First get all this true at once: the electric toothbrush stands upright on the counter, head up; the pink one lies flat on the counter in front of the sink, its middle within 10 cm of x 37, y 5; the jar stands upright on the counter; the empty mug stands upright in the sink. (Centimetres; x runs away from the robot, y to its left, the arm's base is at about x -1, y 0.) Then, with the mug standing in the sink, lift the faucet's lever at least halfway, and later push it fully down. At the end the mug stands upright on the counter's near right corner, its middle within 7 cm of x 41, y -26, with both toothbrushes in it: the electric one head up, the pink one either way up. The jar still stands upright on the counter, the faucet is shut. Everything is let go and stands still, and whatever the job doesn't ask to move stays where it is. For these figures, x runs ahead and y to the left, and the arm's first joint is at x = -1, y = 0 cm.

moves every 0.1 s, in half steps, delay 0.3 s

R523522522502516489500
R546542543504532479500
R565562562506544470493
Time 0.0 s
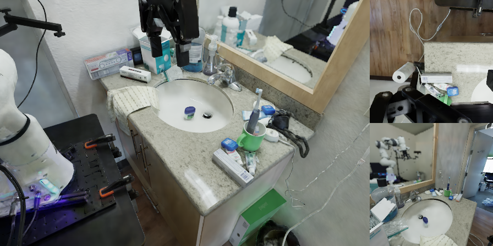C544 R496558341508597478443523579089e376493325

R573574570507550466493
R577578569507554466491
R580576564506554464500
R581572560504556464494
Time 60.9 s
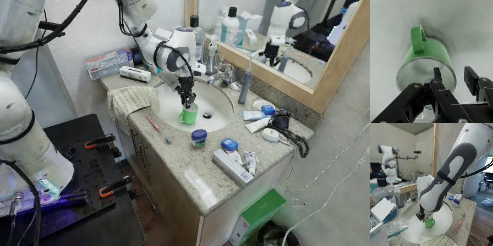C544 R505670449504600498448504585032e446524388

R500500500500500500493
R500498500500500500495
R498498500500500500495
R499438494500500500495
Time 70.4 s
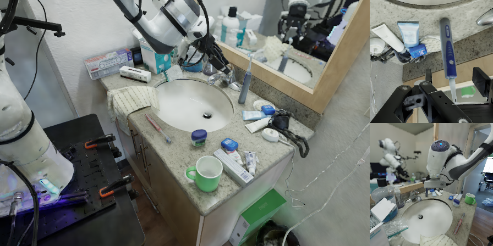C544 R546612436571570497506499600058e434502368

R520490496
R516494497
R508500498
R502504502
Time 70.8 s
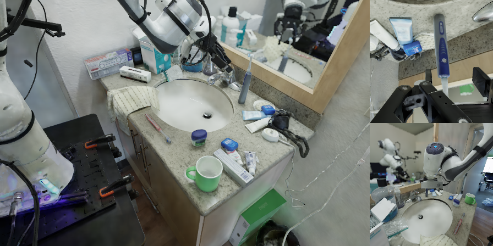C544 R549612439573569496507499600058e436505371

R498504502
hold
hold
hold
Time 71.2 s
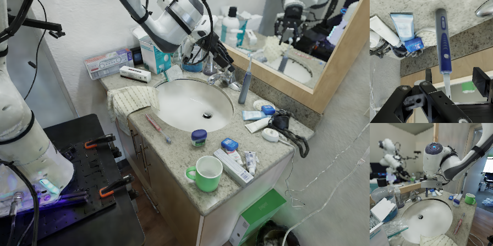C544 R550612438573568495508500600058e437505371

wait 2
R538526496
R574554494
R597572493
R604582500
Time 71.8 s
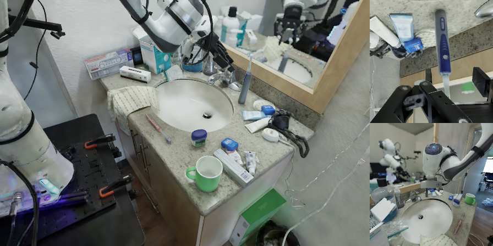C544 R551612438573568494508500600058e439507372

R588570507
R569552514502494500500
R543528517503494497500
R524510517503494497500
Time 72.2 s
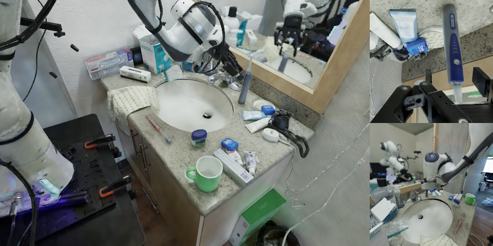C544 R562620435572569492510501599058e445512374

R512500516503494497500
R507496513502494498500
R504498509502494500460
R504500509502494500460
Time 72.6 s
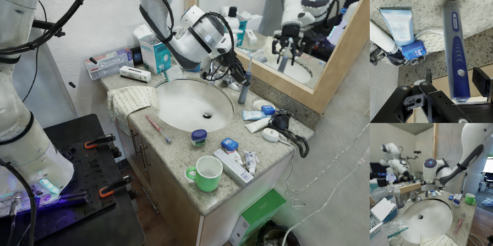C544 R568626436572569492510501600058e450518377

R503502505502496500460
R503502503500498498460
R501502504500498498465
R499500504500500498475
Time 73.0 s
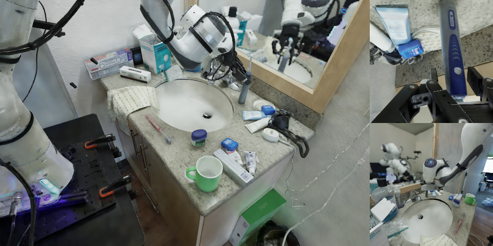C544 R568625437572569494508500600040e450518377

R495456497500500500475
R494412491502502500475
R483374471
R471348453
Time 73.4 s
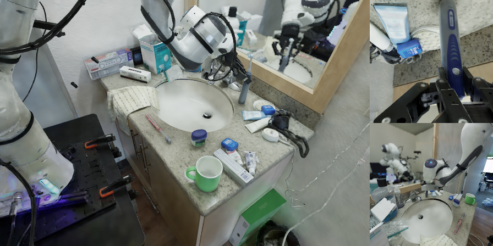C544 R569625437573568495507500600025e449518376

R464384448
R461428451497504505490
R463472461495504507490
R467496470496504509490
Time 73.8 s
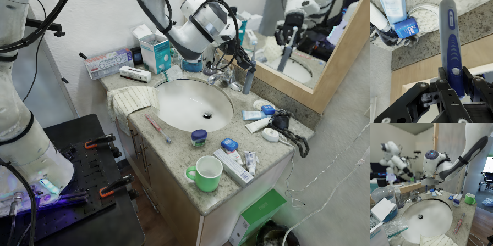C544 R570611437575566497505498600025e447514374

R474500477497506507490
R477496480497506507490
R482490483499504504490
R487488487
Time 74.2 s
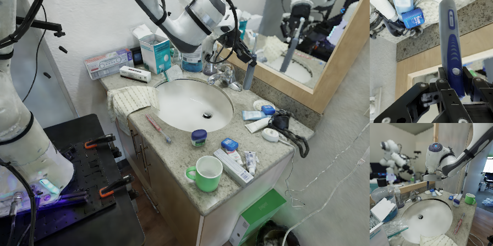C544 R568605434574567497505499600025e443508370

R494490491
R499496494
hold
R502504502
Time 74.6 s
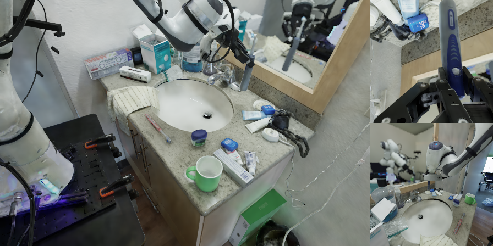C544 R566605432573568495507500600025e442507369

R503504503
R503502505
R503502505
R505502503
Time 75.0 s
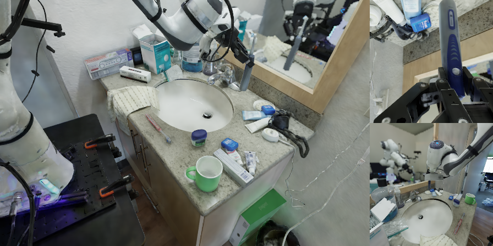C544 R565604431573569495507500600025e441506368

R505502503
R505502503
R505502503
R483492452500510500490
R462484402500520500490
R440472358500530500490
R421460329502534498490
R409452319503536497490
R402450317503536497490
R401454319503534495490
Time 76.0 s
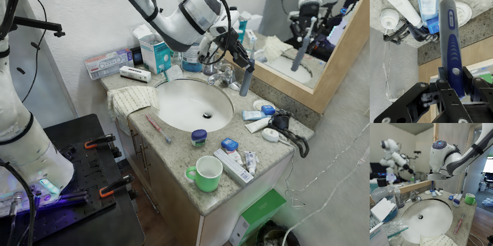C544 R563604420571569487516502599025e438503365

R401456321503534495490
R402458323503534495490
R404458324503534495490
R405458326503534495490
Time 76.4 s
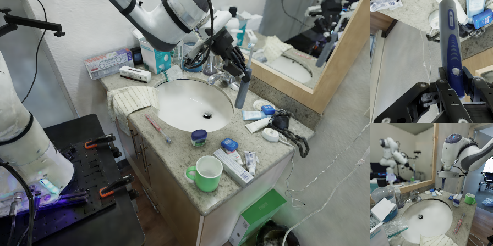C544 R551598391567569473536502593025e425494352

R405458328505534495490
R406462334505532495490
R410466340505532495490
R418480360505522495490
